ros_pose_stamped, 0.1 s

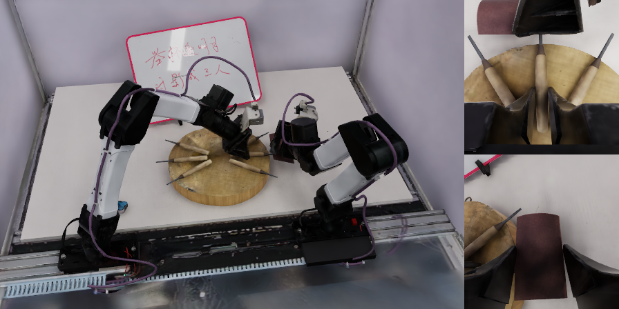R 294 -233 67, 92 6 -38, -7 -95 -31, 66. L 276 -119 64, -6 -77 -63, -100 6 2, 15. Camera -739 62 1041, 72 -10 -69, -13 -99 0
right_pose: {position: {x: 0.2938, y: -0.2330, z: 0.0673}, orientation: {x: -0.823, y: 0.117, z: -0.544, w: 0.114}}
right_gripper: {position: 0.0662}
left_pose: {position: {x: 0.2760, y: -0.1188, z: 0.0643}, orientation: {x: 0.620, y: -0.657, z: 0.288, w: 0.317}}
left_gripper: {position: 0.0153}

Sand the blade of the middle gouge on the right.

right_pose: {position: {x: 0.3156, y: -0.2241, z: 0.0868}, orientation: {x: -0.801, y: 0.097, z: -0.574, w: 0.137}}
right_gripper: {position: 0.0464}
left_pose: {position: {x: 0.2643, y: -0.1047, z: 0.0407}, orientation: {x: 0.641, y: -0.659, z: 0.247, w: 0.308}}
left_gripper: {position: 0.0000}
